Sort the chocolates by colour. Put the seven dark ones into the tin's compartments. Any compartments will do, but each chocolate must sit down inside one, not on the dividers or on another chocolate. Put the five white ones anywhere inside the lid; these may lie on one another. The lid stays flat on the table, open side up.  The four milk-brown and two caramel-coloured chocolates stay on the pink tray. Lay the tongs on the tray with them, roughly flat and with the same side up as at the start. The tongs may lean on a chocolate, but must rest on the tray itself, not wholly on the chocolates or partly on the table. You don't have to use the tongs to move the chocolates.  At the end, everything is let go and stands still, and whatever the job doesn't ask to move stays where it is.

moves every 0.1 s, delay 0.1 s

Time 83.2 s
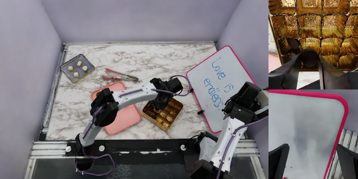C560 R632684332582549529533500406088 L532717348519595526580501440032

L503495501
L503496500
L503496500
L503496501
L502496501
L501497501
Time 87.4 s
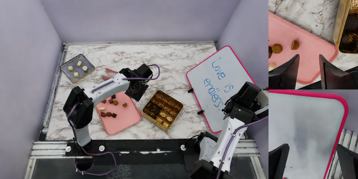C560 R632684332582549529533500406088 L495712360516595526583502444036

L420490529503505497500
L419490529504505497500
L420492528503506497500
L420496526503506497500
L430512522503507497500
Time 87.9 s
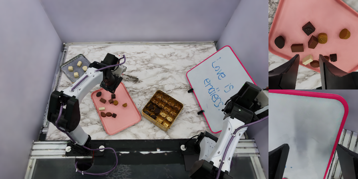C560 R632684332582549529533500406088 L462711372516595526584501447036

L440528517502508497500
L466536509502508498500
L487537507502508497500
L501523507503506497500
L504509508504504497500
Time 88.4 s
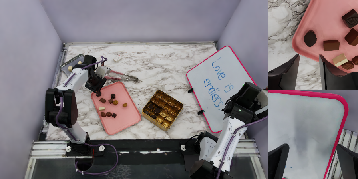C560 R632684332582549529533500406088 L442723375517596524583500444036

L504499509505502497500
L504497506504501498500
L503498502502501498500
L503498500
L503498499
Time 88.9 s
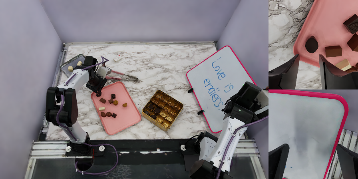C560 R632684332582549529533500406088 L442724377518595527581501442036

L502498499
L501498500
L501498500
L500497500
L500497500
